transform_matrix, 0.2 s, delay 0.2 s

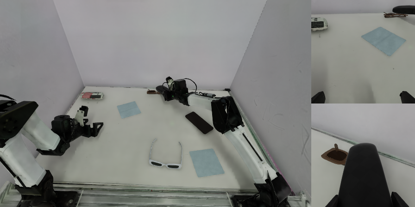R 647 -68 61, 79 41 -45, 45 -89 -1, 61. L 357 340 68, 86 -33 -38, -32 -94 9, 95. Camera -172 9 674, 75 0 -66, 2 -100 2
right matrix: 0.407 0.453 0.793 0.647 0.200 -0.891 0.407 -0.068 0.891 -0.007 -0.454 0.061; gripper: 0.061
left matrix: 0.392 -0.324 0.861 0.357 -0.045 -0.941 -0.334 0.340 0.919 0.092 -0.383 0.068; gripper: 0.095

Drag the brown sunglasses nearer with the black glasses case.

right matrix: 0.515 0.444 0.733 0.611 0.255 -0.896 0.363 -0.072 0.818 0.000 -0.575 0.056; gripper: 0.020
left matrix: 0.391 -0.325 0.861 0.357 -0.045 -0.941 -0.334 0.340 0.919 0.092 -0.383 0.068
